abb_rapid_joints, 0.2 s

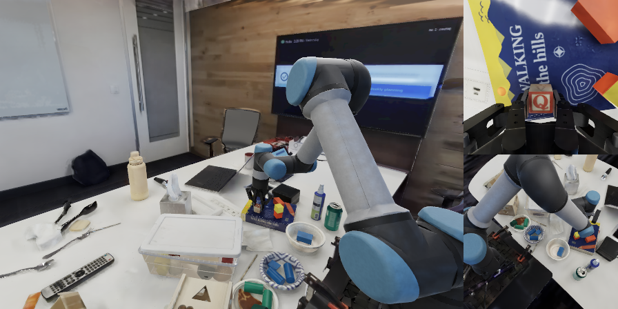R joints -214 -43 100 -147 -90 44, 594 -240 76, 0 0 -100, -98 -21 0, 28. Camera 91 546 662, 62 -71 -34, -75 -66 3
MoveAbsJ [-214.1,-43.2,99.9,-146.7,-89.8,43.7], vmax, fine, tool0;
g_MoveTo 27.8;

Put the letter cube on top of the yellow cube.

MoveAbsJ [-214.3,-46.0,100.6,-144.6,-90.0,41.6], vmax, fine, tool0;
g_MoveTo 0.0;
